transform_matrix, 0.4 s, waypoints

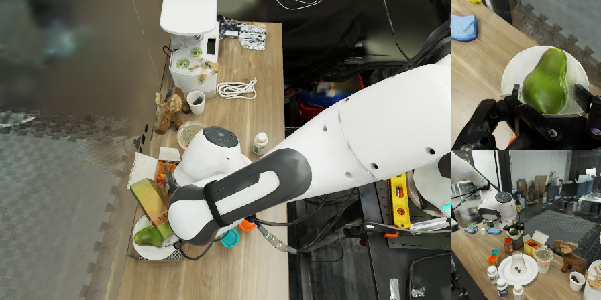R 744 188 120, 44 37 -82, 64 -77 -1, 71. Camera 571 318 854, 3 -45 -89, -100 -7 0
matrix: 0.631 0.639 0.440 0.744 0.518 -0.769 0.373 0.188 0.577 -0.008 -0.817 0.120; gripper: 0.071

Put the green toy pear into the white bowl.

matrix: 0.626 0.644 0.439 0.703 0.529 -0.765 0.367 0.160 0.572 0.002 -0.820 0.209; gripper: 0.081
